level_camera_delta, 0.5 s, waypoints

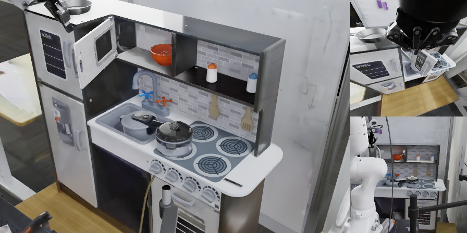R -325 400 1186, 34 91 25, 60 0 -80, 0. Camera 778, 0 52 86, 100 0 0

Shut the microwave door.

R564535483501500499501
